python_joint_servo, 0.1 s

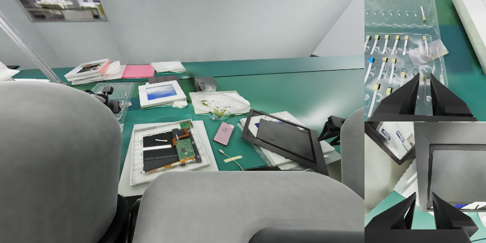R joints -42 107 -46 -95 -51 -67 -24, 301 -519 87, 2 -1 -100, 54 84 0, 35. L joints -47 69 -51 -80 83 29 2, 572 455 22, 64 4 -77, 7 -100 1, 23. Torso joints 428. Base. Camera 62 60 447, 69 0 -72, 0 -100 0
right.servo_j([-0.737, 1.865, -0.797, -1.656, -0.888, -1.162, -0.412])
right.gripper.move(0.035)
left.servo_j([-0.826, 1.197, -0.886, -1.392, 1.448, 0.507, 0.035])
left.gripper.move(0.023)
torso.move(0.428)
base.move(0.000, 0.000, 0.000)

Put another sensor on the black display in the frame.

left.servo_j([-0.821, 1.195, -0.886, -1.390, 1.447, 0.502, 0.034])
left.gripper.move(0.024)
base.move(0.000, 0.000, -0.001)
